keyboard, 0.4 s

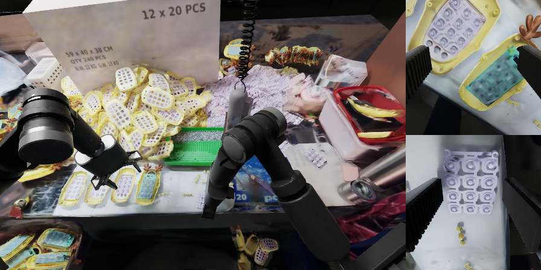R -9 582 163, -16 99 2, -15 0 -99, 54. L -251 536 222, -1 100 5, 77 -3 64, 73. Camera 597, -3 82 57, 100 4 0

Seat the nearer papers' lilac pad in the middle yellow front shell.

R> d50 r53 s17 z3 L> z2
